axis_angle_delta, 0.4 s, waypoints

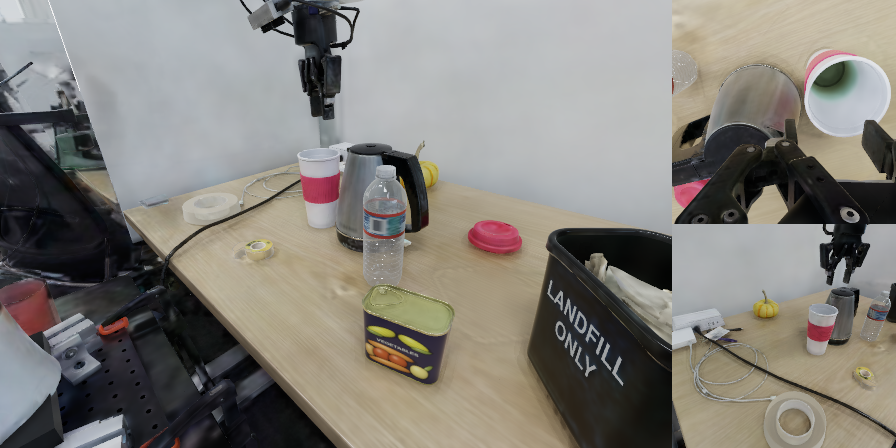R 548 93 244, 1 -3 -100, 29 96 -3, 54. Camera 133 -412 336, 59 68 -45, 74 -67 -3

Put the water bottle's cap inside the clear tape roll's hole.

position: -2.4 -6.9 0.6; rotation: 0.06 0.00 -1.00 30.8
